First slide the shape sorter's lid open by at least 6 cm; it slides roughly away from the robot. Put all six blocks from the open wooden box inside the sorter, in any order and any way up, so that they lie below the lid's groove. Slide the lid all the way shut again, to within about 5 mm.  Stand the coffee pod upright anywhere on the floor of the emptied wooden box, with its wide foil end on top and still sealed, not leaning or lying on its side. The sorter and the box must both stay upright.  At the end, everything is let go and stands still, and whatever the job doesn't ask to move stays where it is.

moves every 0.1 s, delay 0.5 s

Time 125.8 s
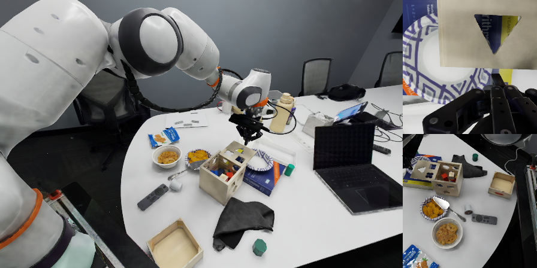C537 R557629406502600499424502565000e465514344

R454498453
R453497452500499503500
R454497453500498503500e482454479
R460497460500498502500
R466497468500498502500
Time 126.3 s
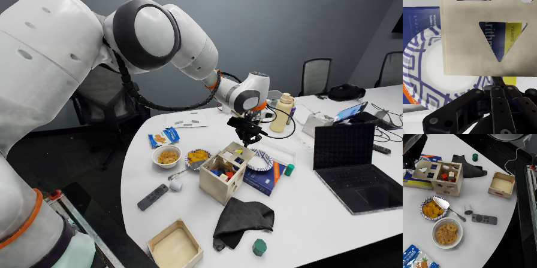C537 R555630402503600499425503566000e464511344

R471497475500497502500
R475497479500497502500
R480498485500497502500
R484498489500497501500
R488499493500497501500
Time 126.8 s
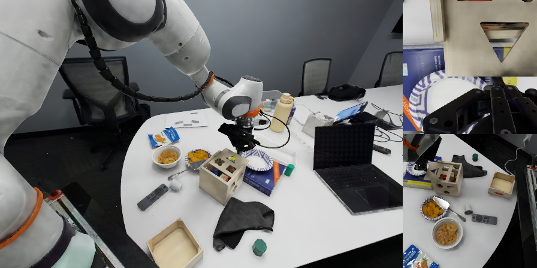C537 R545630389503600499426503567000e459499340

R489499495500497501500
R491500495500497501500
R491500495500497501500
R493500496
R495499497
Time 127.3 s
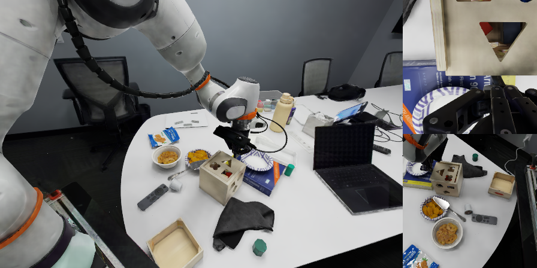C537 R540630384502600499426502567000e457494337

R498499498
hold
R500500498
R501501498
R501501498
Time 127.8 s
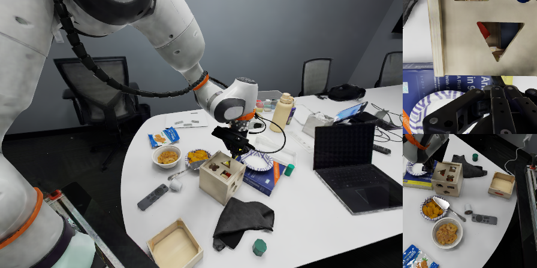C537 R538630383502600499425502566000e456493337

R501501498
R501501498
hold
hold
hold
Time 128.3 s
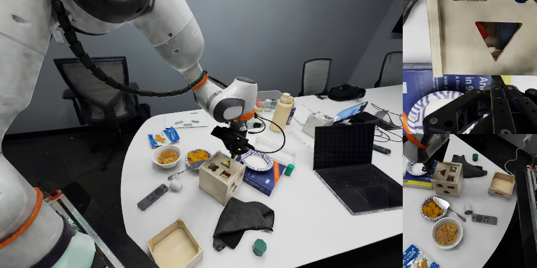C537 R537629383501600500424501565000e456492336

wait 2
R505495506
R511490512
R516476518500505498500
R520462523501509496500
R500457517502518492514
R478456509502525488508
R446469496503530486517
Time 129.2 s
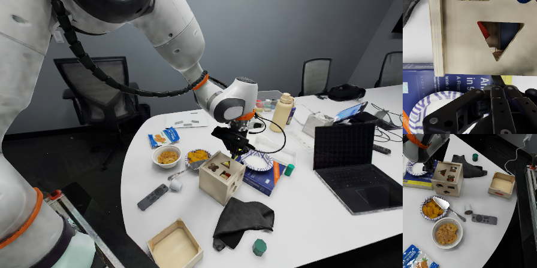C537 R538629383502600499424502565000e456492336

R423481486504532483508
R408491476505533483520
R407495472506532483517
R430494477506524488509
R439493480507522489511
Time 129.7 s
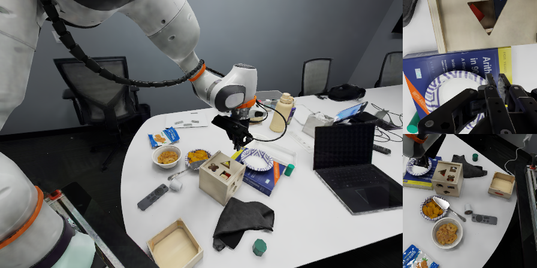C537 R540618387510599500436507577011e450488335

R460491486506518491511
R459490487506520489510
R467489493506517490500
R454489491506521486512
R444490487506526482512
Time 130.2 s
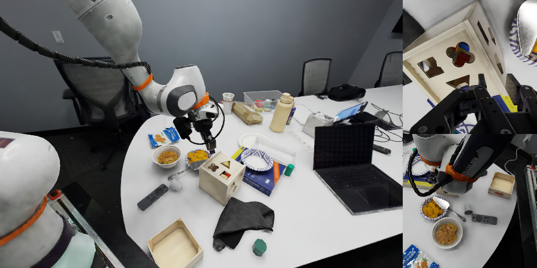C537 R510617379529596495470514594032e424477333

R443499487506529479521
R444507488506531477511
R465518494505526478509e415548509
R485526500504520480500e439551520
R502533506504515485500
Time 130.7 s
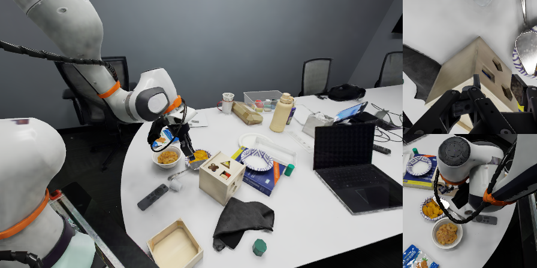C537 R491617372535593490493513599048e405475330

R510537511505513489500
R514531518505510492500
R514524522505507494500
R511512523505504495500
R508505524506502496500
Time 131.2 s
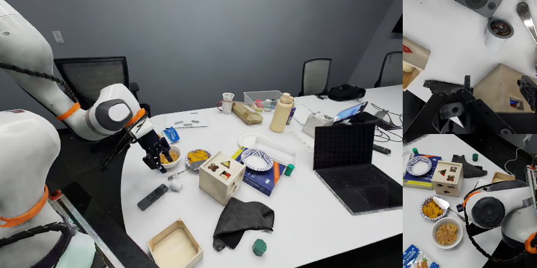C537 R469626363547586480525509597064e379485329

R505500523506502497500
R504499521506501498500
R504498521505501498500
R504498520505501498500
R504499517504501498500
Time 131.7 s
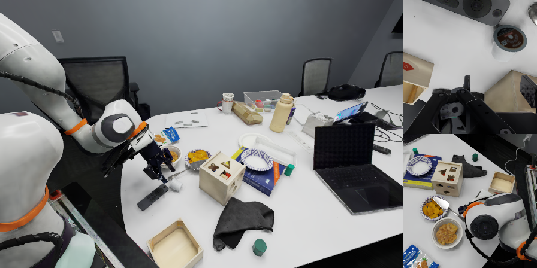C537 R470637361551582475534507594064e376496339

R504499511503500498500
R503499505
R502500501
hold
hold
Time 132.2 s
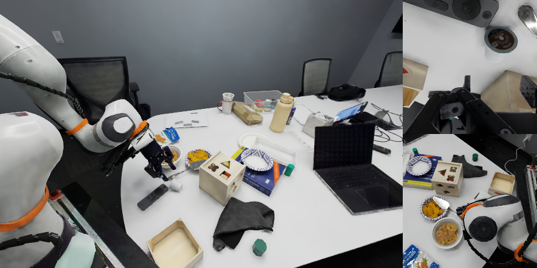C537 R471637364552582477535504594064e375497339

R498500499
R498500500
R498500499
hold
hold
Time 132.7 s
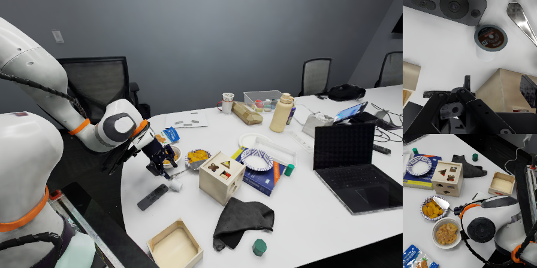C537 R472636367553582479535501594064e374499340

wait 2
R499511500499502501500
R499522500499503501500
R501532500499504501500
R505538502498504500500
R509535502498503499500
R509531503498503499500
R508525503
R506521502
R505519502
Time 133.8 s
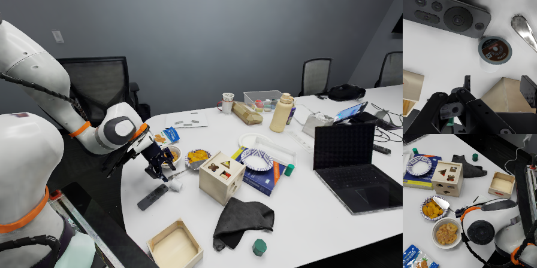C537 R470642366551583477537502593064e375501343

R504517501
R504513501
R505509501
R505505501
R505504501
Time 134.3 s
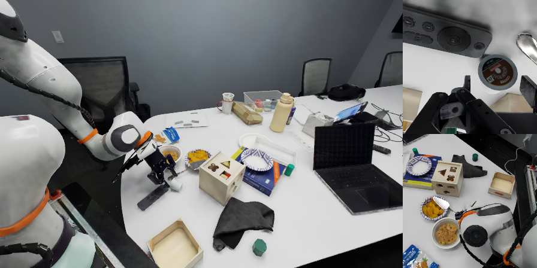C537 R471651366551582475540504592064e378508349

R504503501
R504503501
R504503501
R503502500
R501502500
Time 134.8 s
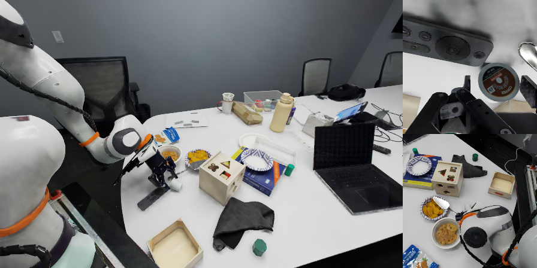C537 R471654366551582474540504592064e378511351

hold
hold
hold
hold
hold
